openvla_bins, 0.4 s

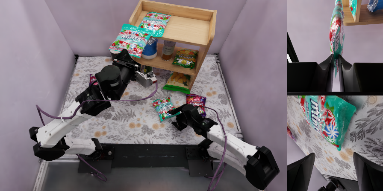R 171 131 948, -32 -13 94, 38 89 25, 72. L -69 -166 617, 35 -80 49, -6 50 86, 7. Camera 951, -2 -51 -86

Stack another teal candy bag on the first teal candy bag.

130 129 130 125 131 137 207 128 120 125 131 129 126 0
